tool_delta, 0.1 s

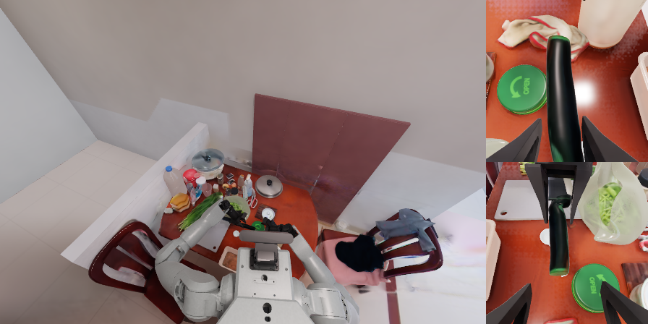R 112 1189 525, -74 58 35, 43 0 90, 63. L -4 1228 569, 62 71 -33, -45 -1 -89, 37. Camera 1383, 0 72 69, 100 1 0

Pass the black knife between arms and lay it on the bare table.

R503499504503499498496 L502496496500499501463
